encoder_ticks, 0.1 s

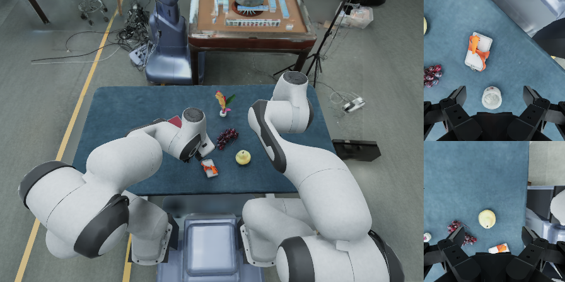R joints 0 -42 0 -153 -1 111 44, 328 -253 318, 1 -2 -100, -100 -2 -1, 85. L joints -23 -23 -12 -162 -5 140 62, 297 55 173, 2 2 -100, -67 74 0, 85. Camera -152 -4 1115, 49 -1 -87, 1 -100 2
2046,1568,2052,307,2036,3316,2552,85,1781,1781,1917,200,1992,3639,2758,85

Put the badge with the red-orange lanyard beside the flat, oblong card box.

2046,1568,2052,307,2036,3316,2552,85,1743,1977,1875,247,2018,3771,2822,85
